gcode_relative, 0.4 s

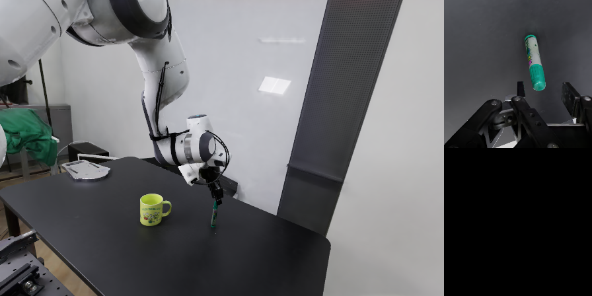R 671 -31 129, 26 -20 -94, 61 79 0, 46. Camera -14 -370 573, 85 43 -29, 48 -87 13

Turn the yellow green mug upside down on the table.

G91 G1 X0.0 Y0.0 Z0.0 A0.0 B0.0 C0.0 S46.1
